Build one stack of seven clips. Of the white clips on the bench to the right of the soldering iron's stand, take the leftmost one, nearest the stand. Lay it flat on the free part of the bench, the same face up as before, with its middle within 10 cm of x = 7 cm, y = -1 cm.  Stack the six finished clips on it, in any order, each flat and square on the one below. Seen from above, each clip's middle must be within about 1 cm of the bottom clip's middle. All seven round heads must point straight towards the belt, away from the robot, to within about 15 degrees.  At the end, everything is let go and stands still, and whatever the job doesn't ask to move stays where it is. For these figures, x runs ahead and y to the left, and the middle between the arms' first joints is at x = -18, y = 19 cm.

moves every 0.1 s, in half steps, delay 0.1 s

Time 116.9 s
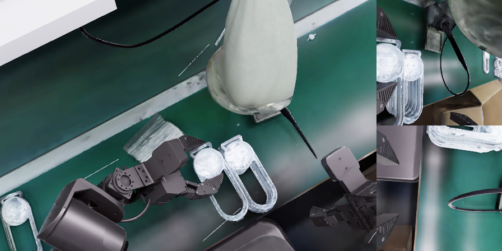C574 R578753279491598518585498553082e640665221 L515735299565567537546504411071e427707211

L519496505
L519496505502498501490
L515498506
L517496500
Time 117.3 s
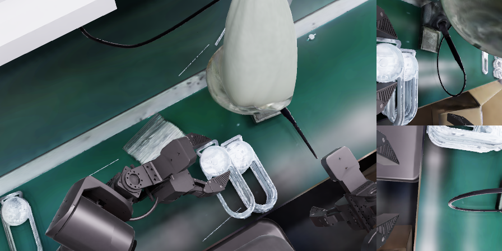C574 R578753279491598518585498553082e640665221 L518735301564567538547505412071e429708213

L517498500
L514498501
L510498502
L506498502
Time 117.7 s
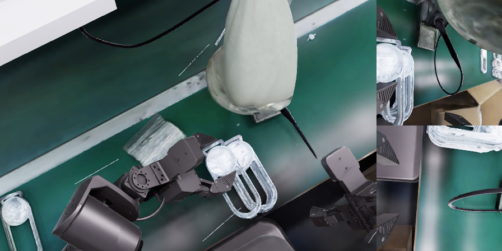C574 R578753279491598518585498553082e640665221 L521734300564567538547504412071e431708214

hold
hold
hold
L521504512
L538508519
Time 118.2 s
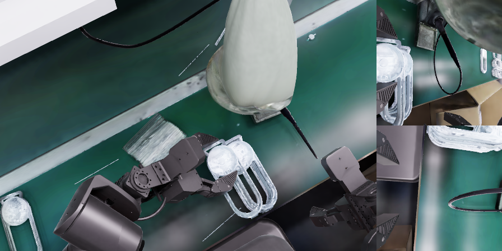C574 R578753279491598518585498553082e640665221 L522734301564567538547505412071e432708215

L530506512
L522508511
L520510514
L524508510
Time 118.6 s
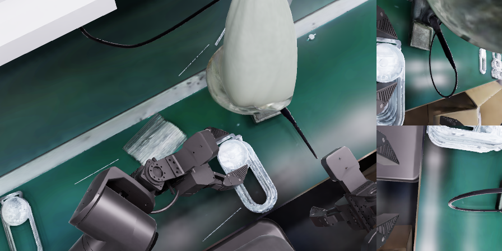C574 R578753279491598518585498553082e640665221 L528736304564567538547505412071e436709219

L514504508
L509508504
L505512504
L506512502
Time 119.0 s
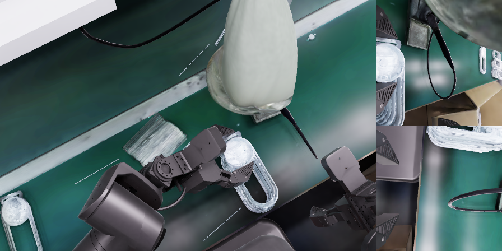C574 R578753279491598518585498553082e640665221 L531738306564567538547505412071e438710220

L506512500
L504514500
L503514499
L501512498
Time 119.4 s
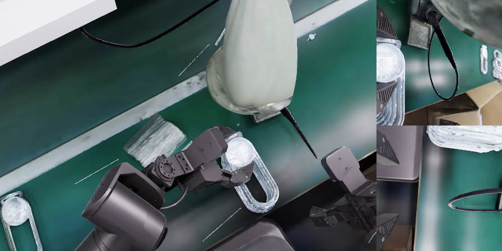C574 R578753279491598518585498553082e640665221 L531740306564567538547505412071e438710220

L499506497
L501504498
hold
hold
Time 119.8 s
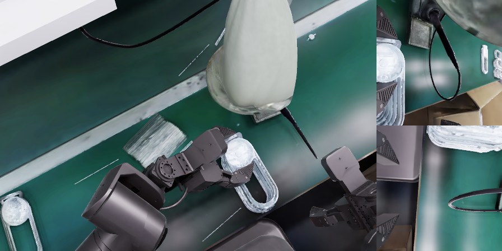C574 R578753279491598518585498553082e640665221 L531741306564567538547505412071e438710219

L500502500501500498516
L500500500501500498516
L498502499500500500513
L497500501500500500505
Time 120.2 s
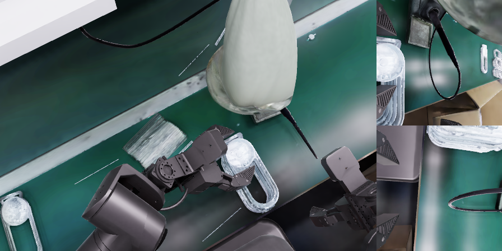C574 R578753279491598518585498553082e640665221 L532741305565566538547505412085e438711219

hold
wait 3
L493476497
L484454492
L463458490
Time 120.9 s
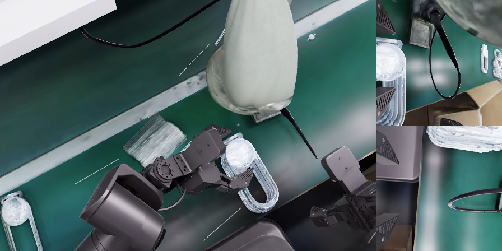C574 R578753279491598518585498553082e640665221 L530737305564567538547504412086e436710218

L447478488
L437498486500502500500
L438504484
L435510485
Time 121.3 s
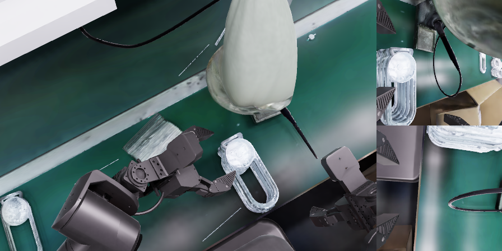C574 R578753279491598518585498553082e640665221 L519735302565566537546505411086e429707214

L438508484498502499500
L438508484
L434510487
L435512485499502497500
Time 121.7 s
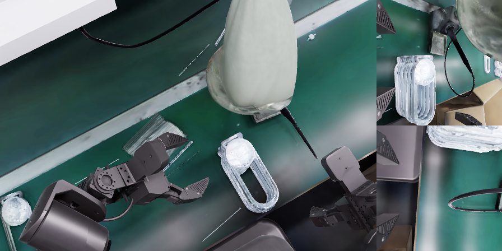C574 R578753279491598518585498553082e640665221 L504737299566566536545504411086e420703205

L436512483
L432514486
L435512485500502500500
L435512485
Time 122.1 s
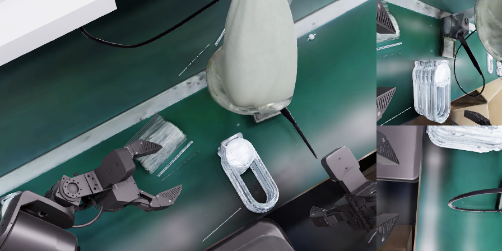C574 R578753279491598518585498553082e640665221 L492738296567565535543504410086e414699198

L433514484
L436514483498502499500
L435514485e492490471
L434512487e493490474
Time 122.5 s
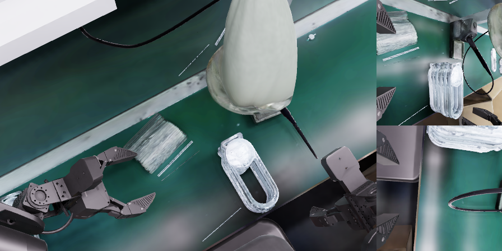C574 R578753279491598518585498553082e640665221 L479740293568565533542503409086e410695191

L435512485499500497500
L433512484
L433514484498500499500
L433512484
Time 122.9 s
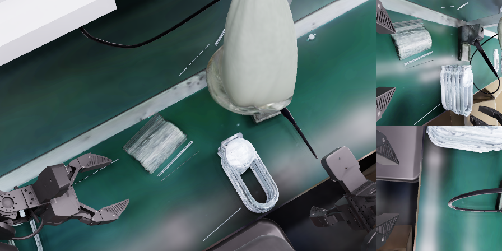C574 R578753279491598518585498553082e640665221 L465742290569565533541503409086e408692186

L433512484498502499500
L433514484
L434514487
L432512486498500499505
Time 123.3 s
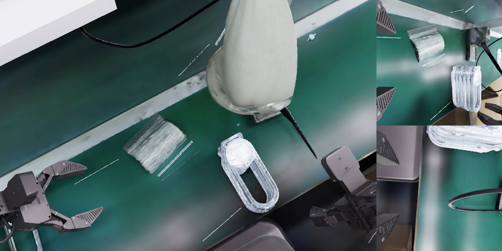C574 R578753279491598518585498553082e640665221 L452744287570565531539502408086e406689184

L433512484498502499505
L432510488e505506504
L432510488500500500500e506508507
L436510488
